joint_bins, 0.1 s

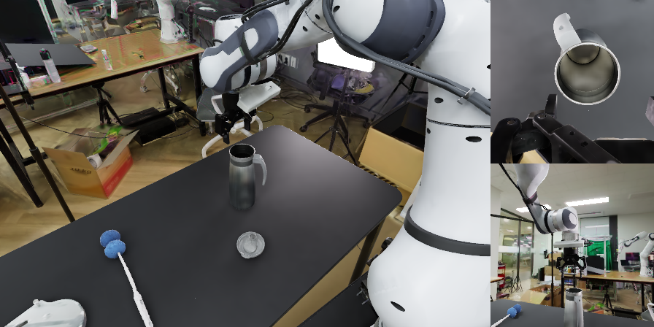R joints -18 24 14 -105 -9 129 -14, 641 -73 288, 1 -4 -100, -23 97 -5, 88. Camera -10 342 803, 64 -44 -63, -56 -83 0

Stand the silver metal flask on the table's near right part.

127 129 128 128 128 129 127 255
